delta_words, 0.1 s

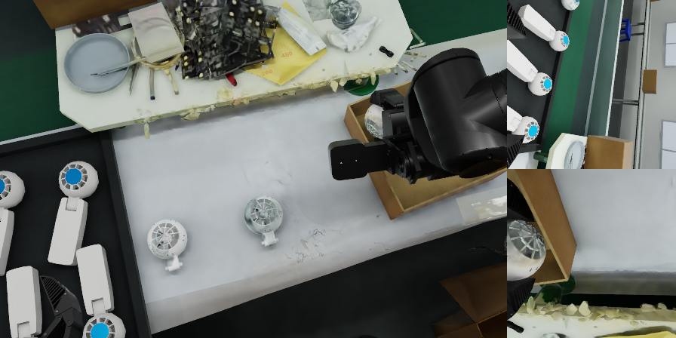R 210 826 354, -8 82 56, -17 -57 81, 60. L -308 689 65, -47 30 83, 87 -2 50, 94. Camera 889, 0 95 31, 100 0 0

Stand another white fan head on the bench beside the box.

R left 2 up 10 near 1 tipaway 0 close 12
